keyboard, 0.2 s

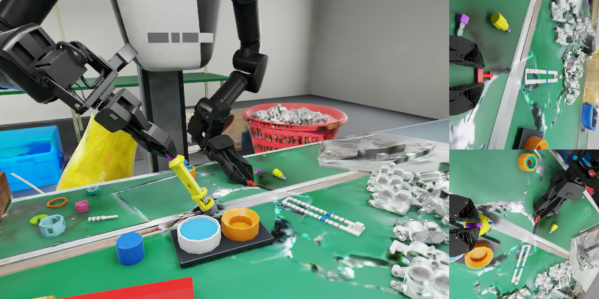R -120 211 554, 64 74 23, 69 -41 -60, 6. L 61 356 708, 60 52 -62, -72 -1 -70, 21. Camera 366, -1 34 94, 100 2 0

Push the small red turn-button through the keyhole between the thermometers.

R> a1 f1 s2 x6 L> x15
